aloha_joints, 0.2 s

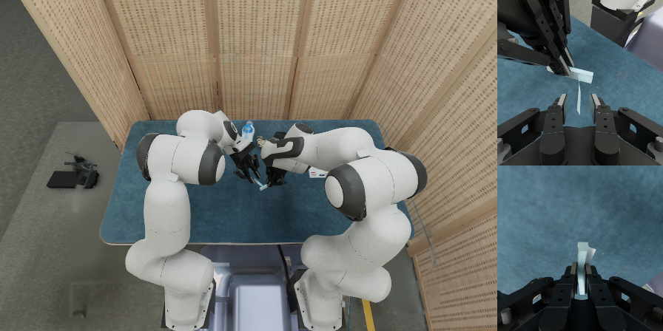R joints -29 6 46 -144 25 142 13, 406 -70 119, -16 31 -94, -89 -46 0, 8. L joints -15 25 2 -119 -43 110 100, 433 -3 117, -49 -53 -69, -74 67 2, 29. Camera -183 37 1176, 54 -1 -84, 0 -100 1
[-0.269, 0.432, 0.026, -2.069, -0.751, 1.918, 1.747, 0.34, -0.503, 0.111, 0.802, -2.521, 0.445, 2.484, 0.235, 0.09]

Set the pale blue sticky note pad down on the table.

[-0.271, 0.434, 0.020, -2.078, -0.758, 1.930, 1.751, 0.24, -0.503, 0.111, 0.802, -2.521, 0.445, 2.484, 0.235, 0.00]
